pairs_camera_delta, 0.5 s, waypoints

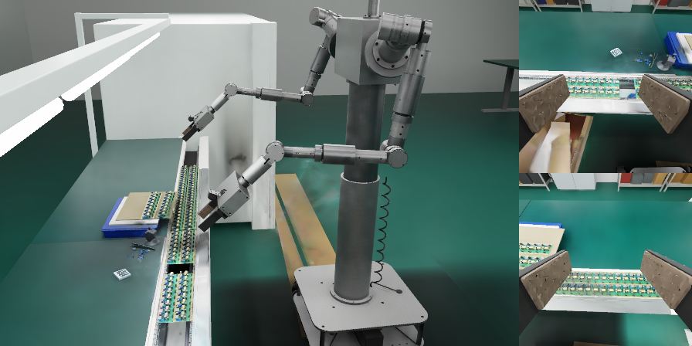R -341 -174 2177, -72 68 14, -14 -33 93, 78. L -167 141 1413, -72 68 15, -13 -35 93, 78. Base. Camera 823, 0 -94 -34

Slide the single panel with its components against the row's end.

R: position x=+0 y=+0 z=+0 rotation rx=+0.0 ry=+0.1 rz=+0.0 | L: position x=+0 y=+0 z=+0 rotation rx=+0.0 ry=+0.1 rz=+0.0 | base forward=+25 left=+0 turn_left=+0.0
